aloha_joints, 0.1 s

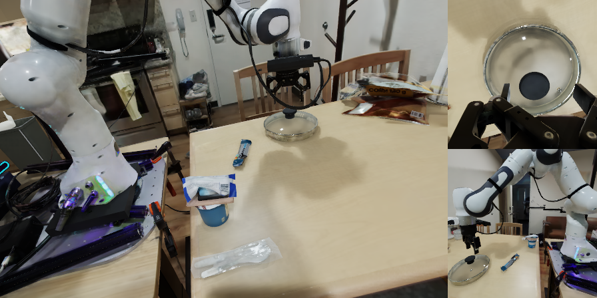R joints 4 34 11 -105 -11 138 -45, 629 165 123, 2 -1 -100, -93 38 -2, 88. Camera 316 -581 475, 5 84 -54, 97 -17 -17
[0.074, 0.590, 0.200, -1.831, -0.187, 2.417, -0.788, 1.00]

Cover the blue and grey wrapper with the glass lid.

[0.087, 0.640, 0.203, -1.773, -0.174, 2.402, -0.762, 1.00]
